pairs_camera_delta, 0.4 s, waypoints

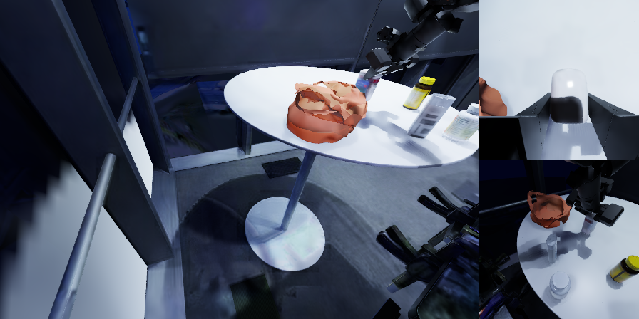R 436 -276 634, -28 33 90, 89 -26 37, 39. Camera 279, 4 -77 -63

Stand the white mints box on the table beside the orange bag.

position x=+15 y=+13 z=+25 rotation rx=+0.0 ry=+0.3 rz=+0.1 grip=-5
